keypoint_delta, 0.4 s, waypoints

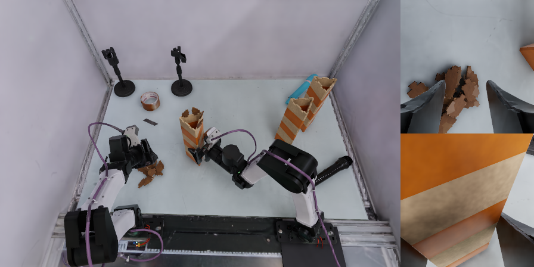R -50 864 500, -73 3 68, 68 0 73, 73. L -243 895 455, 26 68 69, 93 -37 2, 49. Camera 963, -4 85 53, 100 4 0

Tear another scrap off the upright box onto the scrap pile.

R501505499506511505497510495 L570374476473530493455494502
